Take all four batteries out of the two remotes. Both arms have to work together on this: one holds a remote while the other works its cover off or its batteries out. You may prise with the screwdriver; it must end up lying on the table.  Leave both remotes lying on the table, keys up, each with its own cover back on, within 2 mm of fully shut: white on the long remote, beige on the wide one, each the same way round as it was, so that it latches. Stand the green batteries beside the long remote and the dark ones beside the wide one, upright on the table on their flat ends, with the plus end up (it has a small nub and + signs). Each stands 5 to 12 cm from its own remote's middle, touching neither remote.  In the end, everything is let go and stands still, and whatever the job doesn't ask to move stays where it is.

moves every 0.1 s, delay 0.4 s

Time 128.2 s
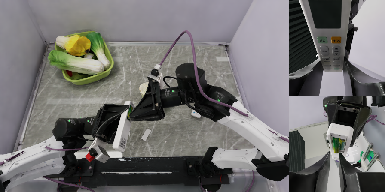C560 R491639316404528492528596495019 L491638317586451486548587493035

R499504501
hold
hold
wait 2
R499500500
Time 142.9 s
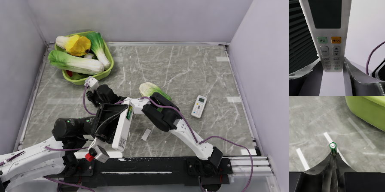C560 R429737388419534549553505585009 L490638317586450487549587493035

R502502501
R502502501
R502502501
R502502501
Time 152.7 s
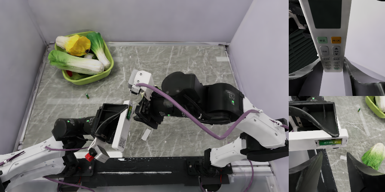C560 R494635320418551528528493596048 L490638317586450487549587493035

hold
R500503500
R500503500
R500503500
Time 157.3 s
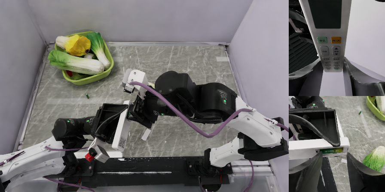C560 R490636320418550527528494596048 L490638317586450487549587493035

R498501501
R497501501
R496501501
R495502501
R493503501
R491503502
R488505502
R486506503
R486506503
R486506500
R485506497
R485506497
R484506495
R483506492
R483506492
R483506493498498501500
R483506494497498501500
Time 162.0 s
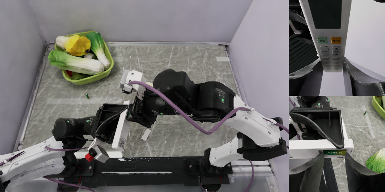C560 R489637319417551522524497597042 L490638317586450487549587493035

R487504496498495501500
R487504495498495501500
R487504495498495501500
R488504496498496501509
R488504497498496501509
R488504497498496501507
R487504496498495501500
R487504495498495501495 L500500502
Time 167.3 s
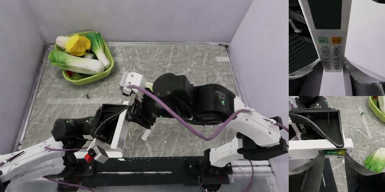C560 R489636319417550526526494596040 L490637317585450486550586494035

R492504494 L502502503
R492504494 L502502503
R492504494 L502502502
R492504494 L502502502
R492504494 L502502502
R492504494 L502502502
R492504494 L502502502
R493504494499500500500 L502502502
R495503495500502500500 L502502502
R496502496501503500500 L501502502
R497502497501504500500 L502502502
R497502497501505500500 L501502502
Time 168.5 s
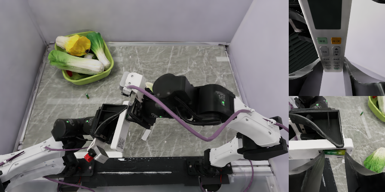C560 R489636318418550526527494596040 L490637317585450486550586494035

R497502498502505500500 L501502503
R498501498502506500500 L501502503
R498501499502506500500 L501502502
R498501498501504500500 L501501501
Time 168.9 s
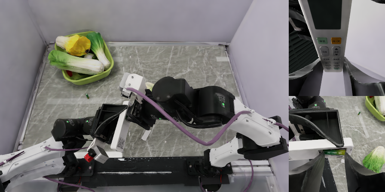C560 R489636318419550530530492595040 L490637317585450486550586494035

R497501498
R497500497
R496500497
R496499496 L500499498
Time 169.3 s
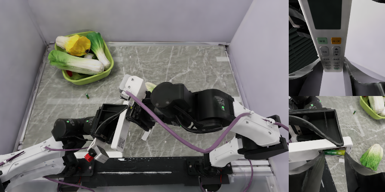C560 R490636319421549536535487593039 L490638317586450487550587493035

R496500496 L500499498
R496499497 L500499498
R496499497
R496499497
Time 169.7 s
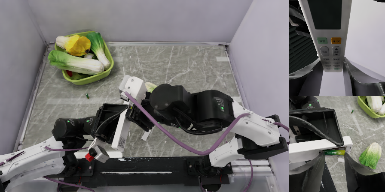C560 R490636319422549538537486592039 L490638317586450487549587493035

R496499497
R496499497
R496499497
R496499497
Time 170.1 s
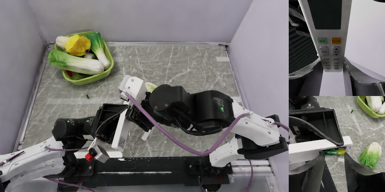C560 R490636319422549539537487592039 L490638317586450487549587493035

R501498502498499501514
R505497508498499501508
R514492506500497500506
R523488501502495498500
R523488499511490493500
R524489501519486488500
R522496504528482481472 L497496499
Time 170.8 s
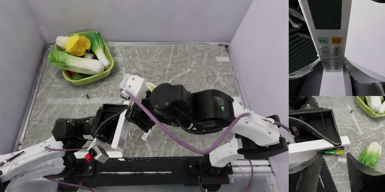C560 R490636319422549539538488592048 L490638317586450487549587493035

R521503506532480476472 L497495498
R521505508535478474479 L497496498
R522504510537478474500 L498496498
R524501510538478474500 L498497499
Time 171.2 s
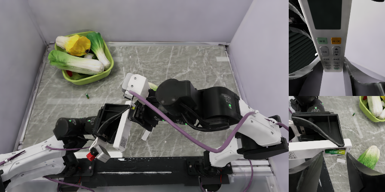C560 R491632318419548534529483594044 L492639318587452487547588492035

R524498511538478475500 L498497499
R524497513539479475500 L498497499
R524498515539479475500 L498497499
R524498516540479475500 L498497498
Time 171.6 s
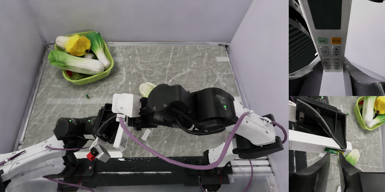C560 R490634316422555530502455589020 L492640318587452487547588492035

R524497516540479475500 L499497498
R524495516538480476500 L499498499
R523496516537481476500 L499498500
R522497516534483478500
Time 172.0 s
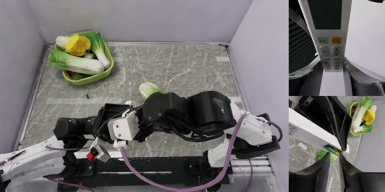C560 R490635315425560529473433569020 L492639318587452487547588492035

R521496516531485480500
R513501517525490484500
R506506518520494486500
R507507517515497489500
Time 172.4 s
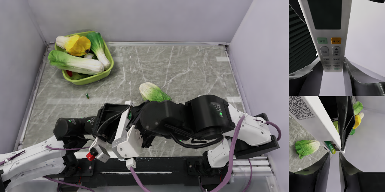C560 R491635315430564531448424539020 L491639318586451487548587492035

R509502515512499493500
R512498515510501495500
R515497515508502496500
R516496515508502496500
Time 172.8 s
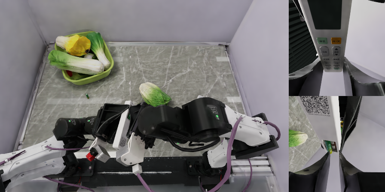C560 R489636315432566533437425519020 L491639318586451487548587492035

R516496515507502496500
R516496513506502497500 L501501498
R515497511505503498500 L501501497
R514497510504503498500 L501501498
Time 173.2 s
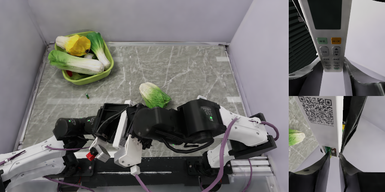C560 R488637315433566534435426515020 L491639318586451488549587492035

R510498506502502499500 L500500499
R504499501
R500501498
R499501497
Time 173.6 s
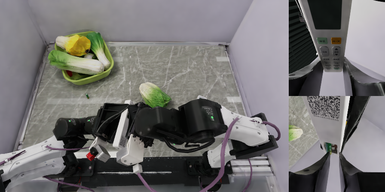C560 R490637317435566538433427511020 L491639318586451488549587492035

R498501497
R498500498
R498500498
R498500498
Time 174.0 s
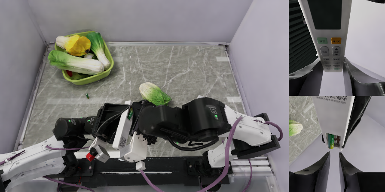C560 R492636319436565540432427511020 L491638318586451487548587492035

R498500498
R498500498
R498500498
R498500498
R499502498
R500504498
R501506499
R502508499
R501505500
R499501500
R496500500499501503500
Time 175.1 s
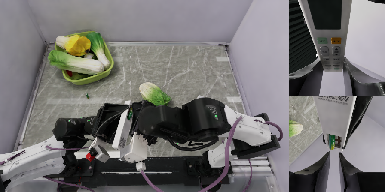C560 R492637318436566539432428511020 L491638317586451487549587492035

R495501500
R495501500
R496502500
R496502499
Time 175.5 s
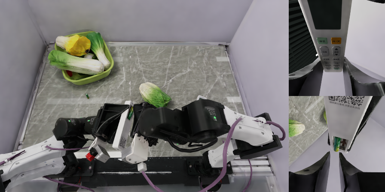C560 R493639318437567539431428511020 L491639318586451487548587492035

R496502499
R497502500
R497502500
R498502500
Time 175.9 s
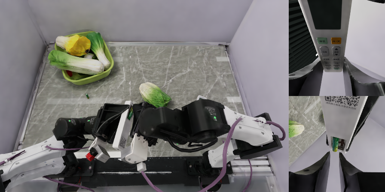C560 R492639318436566539432428511020 L491639318586451487548587492035

hold
hold
hold
hold
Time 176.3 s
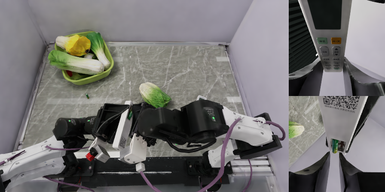C560 R492639318436566539432427511020 L491639318586451487548587492035

hold
R500501501
R500502502
R499503502
R499502503
R499501503
R498501503
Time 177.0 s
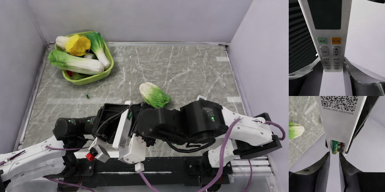C560 R491639318436566539433427512020 L491639318586451487548587492035

R498500502501499501480
R498500501501499501480
R498500501500499500488
R498502500500498499492 L499498498
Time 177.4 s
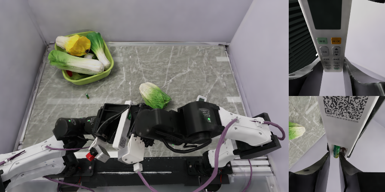C560 R491641319437567539432428512020 L491639318586451487548587492035

R498501500500498499492 L499498498
R498502500500498499492 L499498498
R499502500 L499498499
L499498498
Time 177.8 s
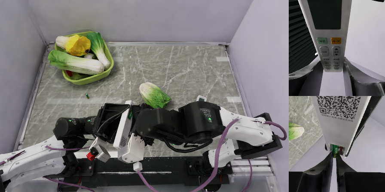C560 R491641319435565540433426513009 L491639318587452488548588491035

L499499498
L499499498
L499499498
L499499498
R499502500 L500499498
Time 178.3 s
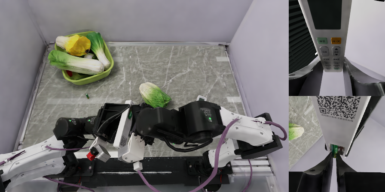C560 R491641319435565539433426512009 L491639318587452488548587491035

R499502500
R499502500
R499502500
R499502500
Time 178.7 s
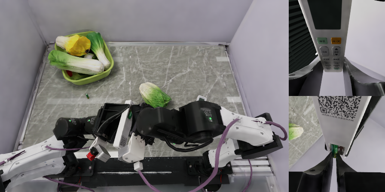C560 R490640319435565539434426512009 L491639318587451488548587492035

R501501500500500499504
R502500500
R503500499501503499500
R504499499503506498500 L499499498
R505499498504508498500
R506498500506511498500
R507499500507513498500
R507498501508515498500
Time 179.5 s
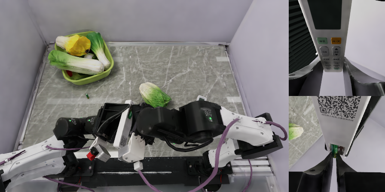C560 R491640319435565539434426512009 L491639318586451488548587492035

R507498502508517498500
R508497502509518498500 L499500502
R508497502509518498500 L499500503
R509497502509518499500 L500501503
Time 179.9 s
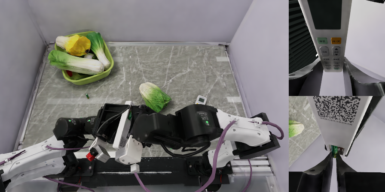C560 R490640318439564547433427513009 L491639317586452486548588492035

R510496502507514499500 L500501503
R512495502505510500500 L500501502
R513494502503507501500 L500501503
R514493502503505501500 L500501503
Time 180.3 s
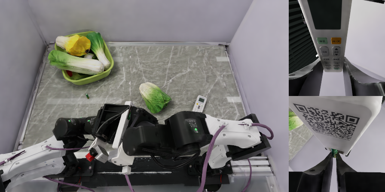C560 R490640318446562557433427516009 L491639317586451486548587492035

R515493502503504500500 L500501503
R516492503504504499500 L500501502
R519490503504504499500 L500500502
R522489503504504499500 L500500502
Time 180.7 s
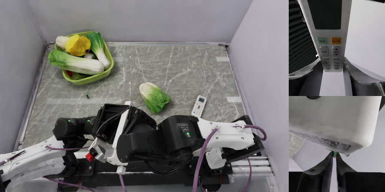C560 R490641319450561562435427519009 L491639317586451486548587492035

R524487503504503499500 L500500502
R527486503504503499500 L500500502
R526486503504503499500
R528485503504503499500
